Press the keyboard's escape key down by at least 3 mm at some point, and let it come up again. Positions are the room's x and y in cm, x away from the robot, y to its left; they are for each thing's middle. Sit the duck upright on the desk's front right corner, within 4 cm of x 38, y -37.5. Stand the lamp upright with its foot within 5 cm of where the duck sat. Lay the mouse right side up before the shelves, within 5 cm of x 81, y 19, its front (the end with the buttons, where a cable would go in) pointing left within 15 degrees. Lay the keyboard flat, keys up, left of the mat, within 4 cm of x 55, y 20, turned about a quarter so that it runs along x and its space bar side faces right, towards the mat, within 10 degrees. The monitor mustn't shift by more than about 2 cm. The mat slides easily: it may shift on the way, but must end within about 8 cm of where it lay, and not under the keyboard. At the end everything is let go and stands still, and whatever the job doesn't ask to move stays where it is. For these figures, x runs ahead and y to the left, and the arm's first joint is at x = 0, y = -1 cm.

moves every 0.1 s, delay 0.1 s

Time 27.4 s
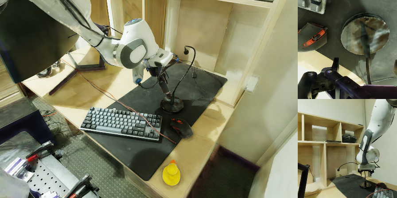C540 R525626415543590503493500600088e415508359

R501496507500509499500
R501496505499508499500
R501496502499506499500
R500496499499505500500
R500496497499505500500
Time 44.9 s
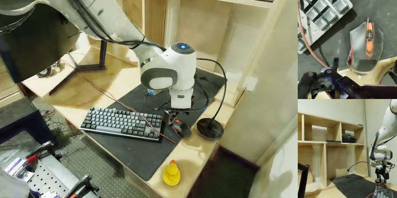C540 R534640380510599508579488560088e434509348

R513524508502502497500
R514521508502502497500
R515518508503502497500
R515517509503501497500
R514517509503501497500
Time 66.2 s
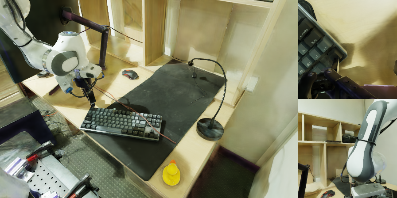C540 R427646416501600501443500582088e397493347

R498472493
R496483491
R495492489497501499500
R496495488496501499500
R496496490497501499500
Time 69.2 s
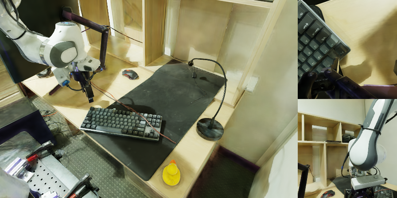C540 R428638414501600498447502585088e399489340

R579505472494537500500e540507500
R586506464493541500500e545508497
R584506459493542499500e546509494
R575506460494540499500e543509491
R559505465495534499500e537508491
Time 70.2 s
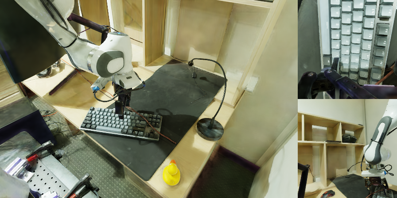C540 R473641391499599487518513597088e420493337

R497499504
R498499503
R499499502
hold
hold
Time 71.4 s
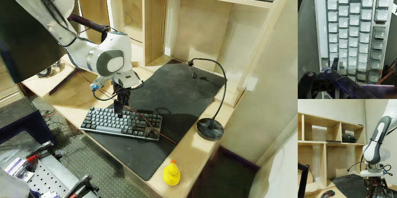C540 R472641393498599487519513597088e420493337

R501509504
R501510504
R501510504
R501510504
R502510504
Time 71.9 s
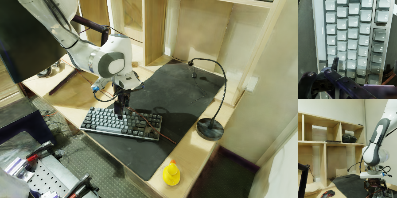C540 R472644393497599485519515597088e421495339

R502509504
R503510504
R503511504
R503510504
R503509504
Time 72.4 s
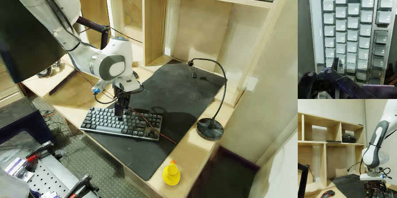C540 R472647393496599485519516597088e423496341

R503508504
R503507504
R503506504
R503506504
R503506504
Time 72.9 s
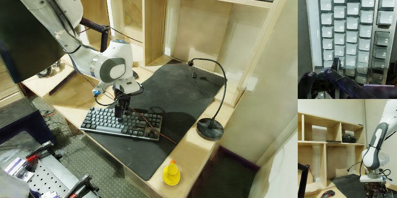C540 R472649393496599485519516597088e423498342

R503507504
R503507504
R503507504
R503507504
R500500500500500500500
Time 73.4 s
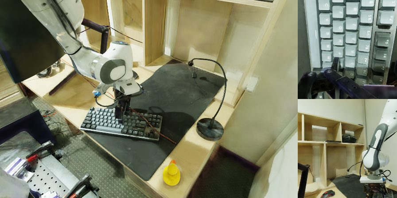C540 R472651393496599485519516597088e424498342

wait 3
R500499500500500500495
R500499500500500500495
R500498500500500500490
R500499500501500500494
R500499501501500500488
R499501501501500500493
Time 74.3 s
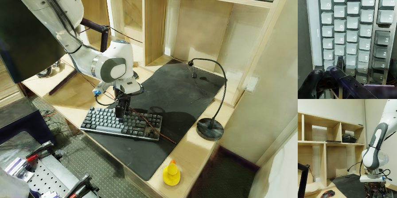C540 R472649393496599484519517597076e424498342

R499501501501500499460
R499502500501500500460
R500500500
R500500500500500500500
hold
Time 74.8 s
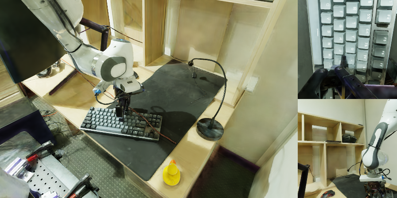C540 R472649393496599484519517597067e424498342

R500500500500500500514
R500500500500500500460
R500500500500500500460
R500500500500500500460
R500500500500500500460
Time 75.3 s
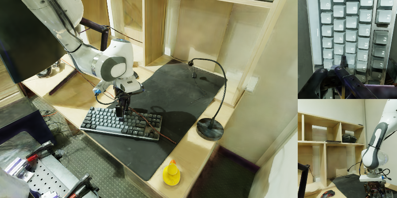C540 R472649393496599484518517597067e423498342

R500500500500500500460
R500500500500500500460
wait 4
R499490499
R499481499501500500490
R496471502
R494461504501499500490
R485459514501492499490
R478460524502485499490
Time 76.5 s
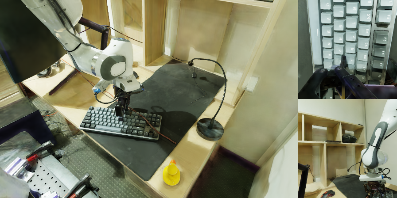C540 R471647394496599483518517597067e423497341

R471467531502480499490
R466473534502477500490
R472478528501479500490
R475479529501479499490
R477480530501478499490
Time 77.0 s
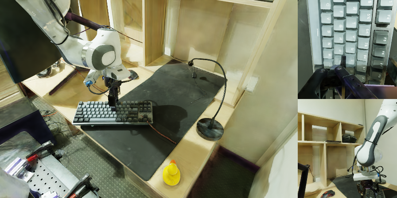C540 R460643405499599485497515599067e418495342

R481481528501480499490
R479482531501479499490
R477484534500478499490
R480485531500480499490
R478485534500479500490
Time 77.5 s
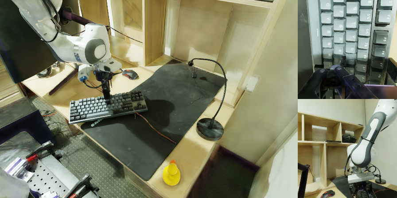C540 R450642415503599486474515596067e415496344

R477485536501477500490
R482485532501480499490
R480485534501479499490
R478485536500478499490
R481485533500480499490
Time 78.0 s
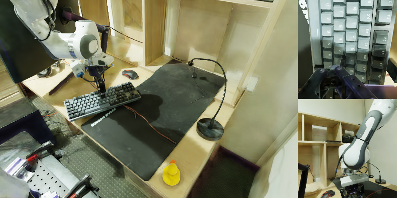C540 R440642425505599487453514587067e413498348

R478485536501479499490
R477485538501477499490
R480485534501479499490
R479486536501478498490
R479487536500477498490
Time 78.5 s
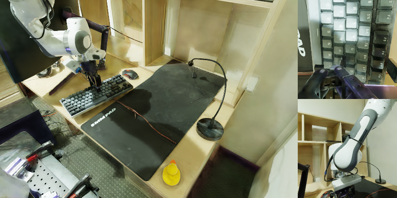C540 R430642436508599490434513574067e412501353

R485487529500481498490
R488491525500486499490
R492494521501489499490
R497499516501491499490
R499502513501493498490
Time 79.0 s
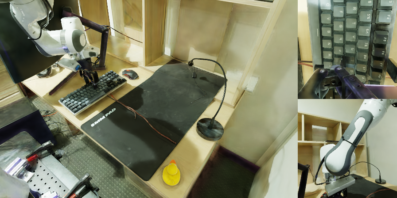C540 R423644444509599491423513562067e410505357

R501502512501495498490
R501498512502496498490
R502495512503496498490
R503493513503497498490
R503493513503497498490
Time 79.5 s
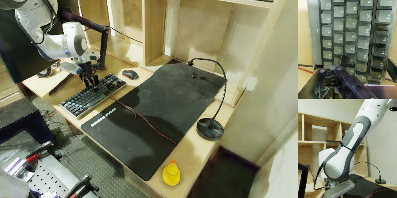C540 R422649444509599489421514560067e411508360

R503496513503497498490
R503499513503497498490
R503500513503497498490
R503500513503497498490
R503500513503497499490
R503500513504497499490
R503500513504497499490
R503500513504497499490
R503500513504497499490
R503500513504497499490
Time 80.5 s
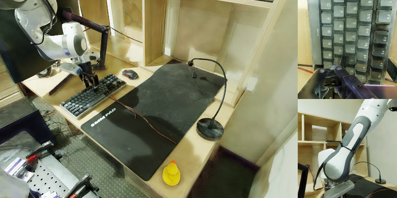C540 R422649444510599489421515559067e411508360

R503499513504497499490
R503499513504498499490
R503499513504498500490
R503499513504498500490
R503499513504498500521
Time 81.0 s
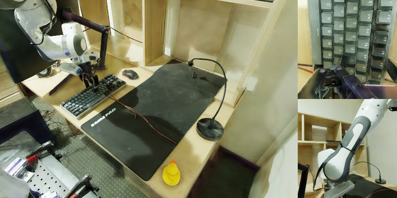C540 R422649444511599489421515559067e410508361

R503498513504498500521
R503498513504498500521
R502499506502498500514
R500487497500499500505
R499473493
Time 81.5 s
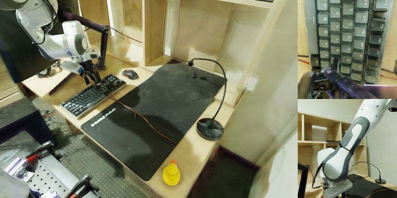C540 R424648448511599493420513559088e411508360

R505453482
R510436470
R515428453497500501500
R509444453496501502500
R508447445496501503500
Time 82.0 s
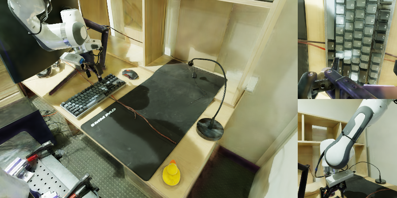C540 R429633447514599496420514558088e409501354

R504454446496501503500
R504456446496501503500
R499468455497501503500
R494479464497501503500
R489490472497501503500
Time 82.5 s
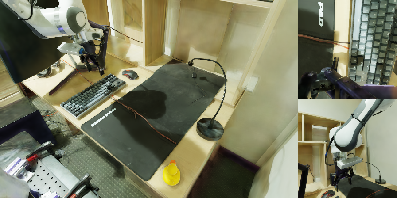C540 R436618437514599495420514558088e407491341

R487497477496501504500
R488499480496501504500
R489498481497501504500
R492496484498501502500
R496495488
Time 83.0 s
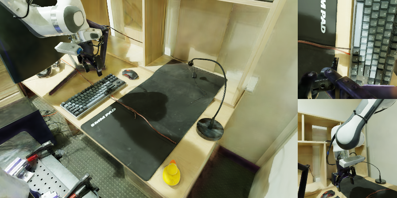C540 R434618433512599493420513558088e406489338

R498496493
R499498497
hold
R500502502
R501502503
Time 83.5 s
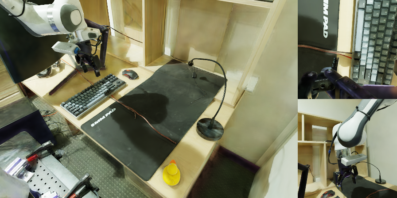C540 R433616430511599492420514558088e405488336

R501502503
R501502503
R501502503
R501502503
R501502503
R501502503
R501502503
R501501503
R501500503
R501500503
R501500502
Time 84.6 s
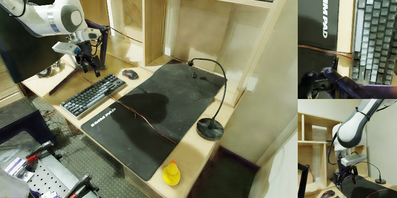C540 R433617430511599492420514558088e405488336

hold
hold
hold
hold
hold
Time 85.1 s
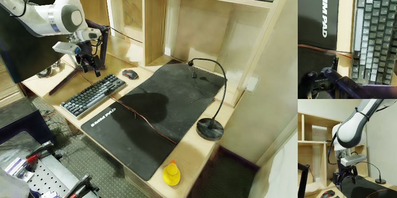C540 R433617431511599492420513558088e405488336

hold
hold
hold
hold
hold
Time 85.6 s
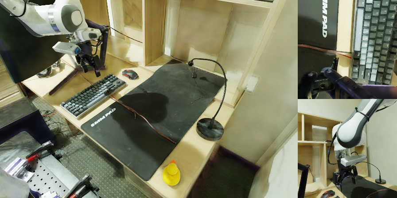C540 R433617431511599492420513558088e405488336

hold
hold
hold
hold
hold
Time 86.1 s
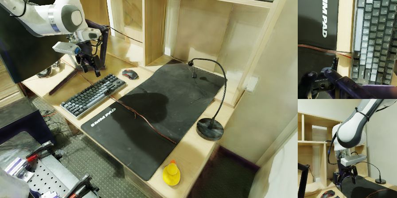C540 R433617431511599492420513558088e405488336

done
